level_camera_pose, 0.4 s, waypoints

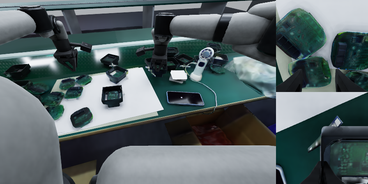R 98 333 486, 0 100 1, 17 -1 99, 2. L -311 299 460, 0 100 0, 18 0 -98, 34. Base. Camera 418, -1 72 70, 100 1 0
R525583372500600501517499599002 L422575365500600500518500402034 B500500500

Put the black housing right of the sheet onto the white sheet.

R512584336500600499498501600000
